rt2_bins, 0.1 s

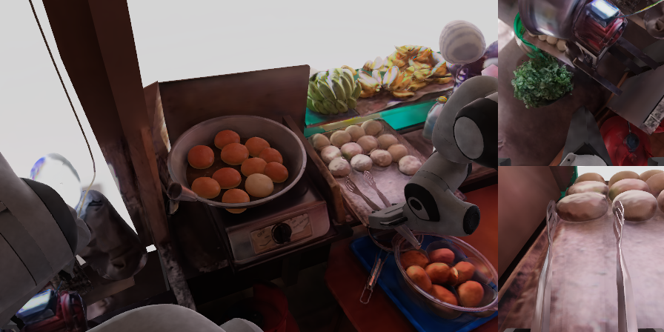R 503 -274 45, 73 28 -62, 29 -95 -10, 55. L 154 512 408, 0 -1 -100, 75 -66 0, 78. Camera -242 279 983, 72 -15 -67, -20 -98 0

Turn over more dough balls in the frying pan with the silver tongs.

0 128 128 128 128 129 129 0 128 128 128 128 128 128 0
